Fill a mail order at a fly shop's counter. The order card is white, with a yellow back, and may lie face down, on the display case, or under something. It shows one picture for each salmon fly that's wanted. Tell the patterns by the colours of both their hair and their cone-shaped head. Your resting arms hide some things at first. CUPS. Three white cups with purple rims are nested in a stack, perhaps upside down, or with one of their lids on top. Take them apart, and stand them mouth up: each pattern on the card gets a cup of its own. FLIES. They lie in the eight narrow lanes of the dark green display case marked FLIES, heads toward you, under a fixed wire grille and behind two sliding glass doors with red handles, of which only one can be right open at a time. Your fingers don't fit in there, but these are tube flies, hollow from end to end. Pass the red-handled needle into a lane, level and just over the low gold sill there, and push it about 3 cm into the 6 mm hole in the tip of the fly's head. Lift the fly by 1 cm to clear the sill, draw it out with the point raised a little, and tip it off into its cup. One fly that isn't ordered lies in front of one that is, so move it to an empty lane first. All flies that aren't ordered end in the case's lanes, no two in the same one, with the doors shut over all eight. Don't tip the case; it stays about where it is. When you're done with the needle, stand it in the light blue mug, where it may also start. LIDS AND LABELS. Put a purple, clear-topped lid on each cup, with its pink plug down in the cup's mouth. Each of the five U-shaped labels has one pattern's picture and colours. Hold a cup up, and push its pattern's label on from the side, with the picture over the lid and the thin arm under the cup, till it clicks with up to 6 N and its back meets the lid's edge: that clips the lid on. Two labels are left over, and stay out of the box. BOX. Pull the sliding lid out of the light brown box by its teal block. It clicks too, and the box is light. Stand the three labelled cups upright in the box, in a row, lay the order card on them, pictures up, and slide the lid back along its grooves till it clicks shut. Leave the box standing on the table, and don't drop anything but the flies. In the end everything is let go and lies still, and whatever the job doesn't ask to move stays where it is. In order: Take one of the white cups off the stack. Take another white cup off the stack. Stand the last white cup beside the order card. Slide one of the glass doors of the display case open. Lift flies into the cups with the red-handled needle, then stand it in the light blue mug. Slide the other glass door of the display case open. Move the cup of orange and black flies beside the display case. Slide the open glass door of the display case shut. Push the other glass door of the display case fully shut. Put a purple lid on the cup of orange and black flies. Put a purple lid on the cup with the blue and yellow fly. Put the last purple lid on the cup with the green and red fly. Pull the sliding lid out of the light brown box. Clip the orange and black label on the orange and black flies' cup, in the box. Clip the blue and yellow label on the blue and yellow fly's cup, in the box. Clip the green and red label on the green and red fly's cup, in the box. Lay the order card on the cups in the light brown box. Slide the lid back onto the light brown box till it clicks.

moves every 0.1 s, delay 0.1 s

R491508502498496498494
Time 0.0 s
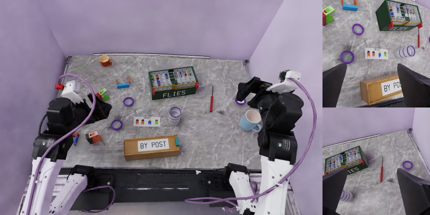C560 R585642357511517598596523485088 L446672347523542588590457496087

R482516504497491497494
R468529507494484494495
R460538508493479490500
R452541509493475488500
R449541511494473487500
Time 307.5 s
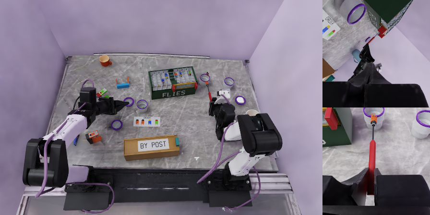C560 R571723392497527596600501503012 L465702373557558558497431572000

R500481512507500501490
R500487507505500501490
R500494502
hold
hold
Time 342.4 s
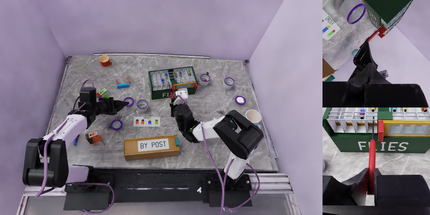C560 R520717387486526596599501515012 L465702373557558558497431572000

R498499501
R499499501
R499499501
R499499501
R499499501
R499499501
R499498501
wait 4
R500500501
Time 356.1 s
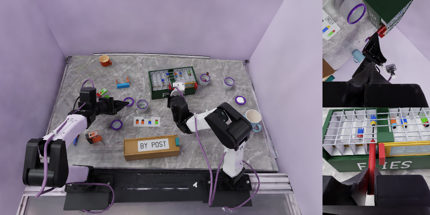C560 R517716400490521597600504509012 L465702373557558558497431572000

R499503497
R498503496499498499490
R498502496
R498501497
R498499498
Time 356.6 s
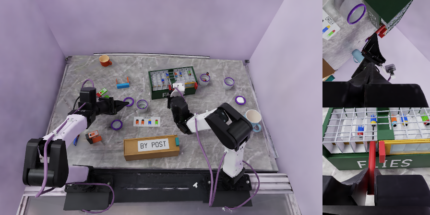C560 R517717399490522597599503510012 L465702373557558558497431572000

R499499498
R499499498
hold
hold
hold
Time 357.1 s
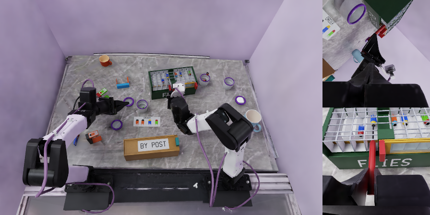C560 R517717398489522597599503511012 L465702373557558558497431572000

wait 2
R499500499
R500500498
hold
R500499498
R500498499
R501498498
R501499497
R502499497500500500490
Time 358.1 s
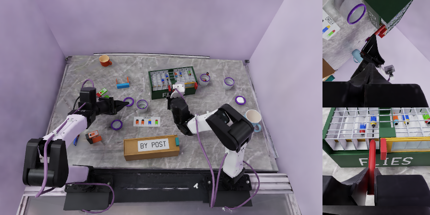C560 R517716397488522597599503511012 L465702373557558558497431572000

R502499497
R502499498
R501499497
R501500497
R501500497500499500490
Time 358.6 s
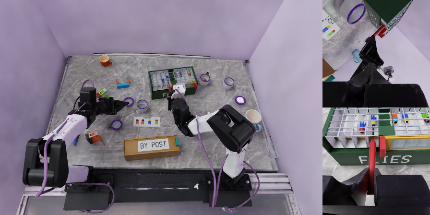C560 R518716395488523597599503512012 L465702373557558558497431572000

R502499498
R502498498
R502498498
R502499498
R502499498
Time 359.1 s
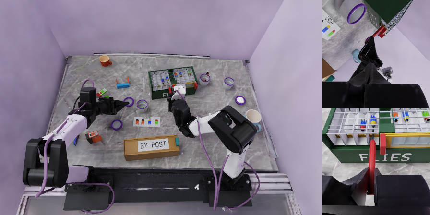C560 R518716394487523596599503513012 L465702373557558558497431572000

R501499498
R501499497
R501498497
R502498497
R502498498501500500490
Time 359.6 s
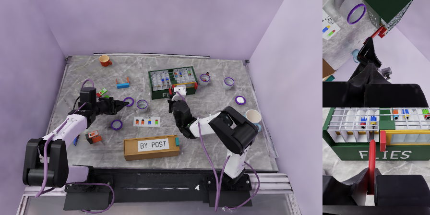C560 R518717392486524596599502514012 L465702373557558558497431572000

R502498499
R502498499
R502498498
R501497498
R501497498
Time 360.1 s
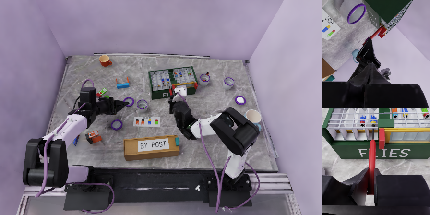C560 R519717391486524596599502514012 L465702373557558558497431572000

R501497498
R502498498
R502498498500500500490
R502497498
R502497498
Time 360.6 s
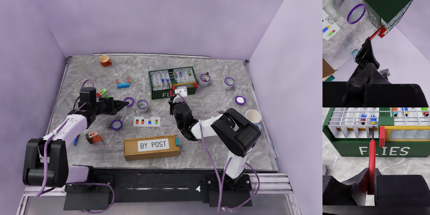C560 R519716390485524596599502514012 L465702373557558558497431572000

R502500497
R502503497
R501503498
R501502499
hold
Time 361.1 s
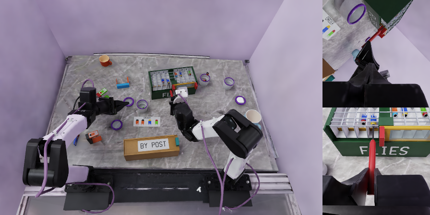C560 R519716389485524596599502515012 L465702373557558558497431572000

hold
hold
hold
R501501501
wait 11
R500501500
R500501499
R501501499
R501500498
R501500498
R501500497
R501500496
R502500495
R502500494500499500490
R503501493
R502499493
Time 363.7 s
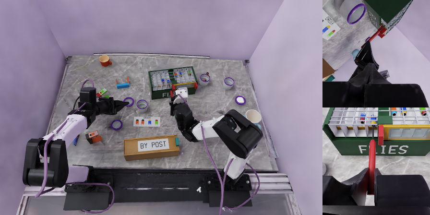C560 R520717388486525596599501514012 L465702373557558558497431572000

R501496493
R501494494501498501490
R501494493
R502495494
R501496494
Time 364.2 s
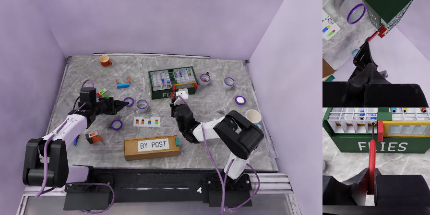C560 R521717386486525596599501515012 L465702373557558558497431572000

R501496493
R501496493
R501495493
R501495493
R501496493
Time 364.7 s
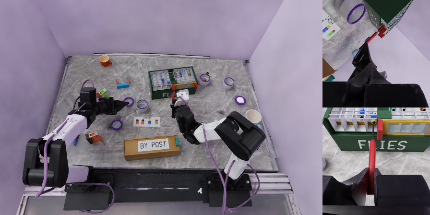C560 R521717385485525596599501515012 L465702373557558558497431572000

R501496493
R502496494501498501490
R502496494
R502495494
R501495494
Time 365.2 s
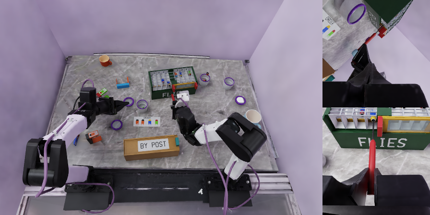C560 R522717384485525595599501516012 L465702373557558558497431572000

R500494494
R500495494
R500495494
R500495494
R501495494
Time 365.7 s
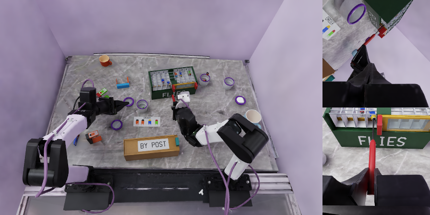C560 R522717382484525595599500516012 L465702373557558558497431572000

R500495494501498501490
R501494494
R501495494
R501496493
R501498492
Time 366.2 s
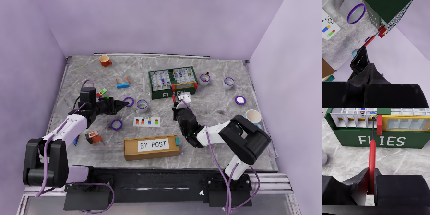C560 R523716381484525595599501517012 L465702373557558558497431572000

R501498492
R501498493
R502498493
R502498494
R503498493500498501490
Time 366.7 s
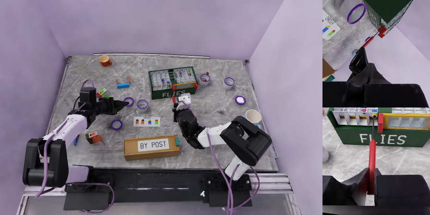C560 R523716380483525595598501518012 L465702373557558558497431572000

R502497494
R502498493
R501498494
R501500493
R501499493
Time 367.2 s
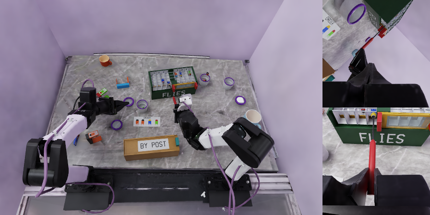C560 R523716378483525595598501518012 L465702373557558558497431572000

R501499492
R501499492
R500499493
R500500495
R500500496
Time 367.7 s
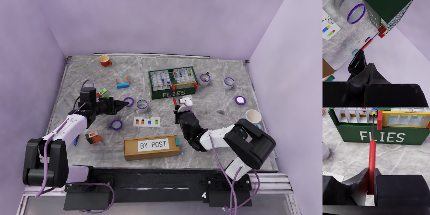C560 R524716377482525595598501519012 L465702373557558558497431572000

R501500496
R501500496
R501500497
hold
hold
hold
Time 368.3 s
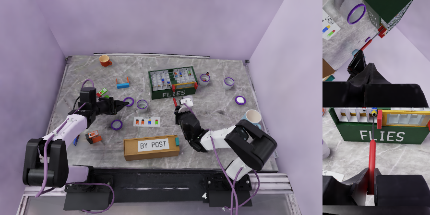C560 R524716376481525595598501519012 L465702373557558558497431572000

hold
R499501499500499499490
R499502499
R499503499499499499490
R499504499499499498490
R499503500
R499503500
R499502501
R499502501
R499502501
R499502502
